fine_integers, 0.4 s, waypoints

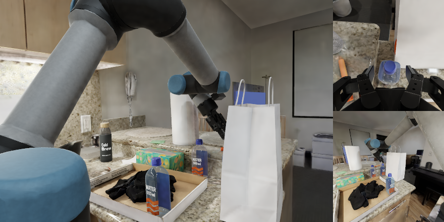R 695 50 215, 5 -57 -82, -99 -10 0, 57. Camera -86 -268 366, 78 62 -6, 62 -78 -3
69467,4998,21474,19788,-17835,6162,5747

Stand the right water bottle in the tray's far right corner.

69549,3629,19001,19794,-17826,6167,4967
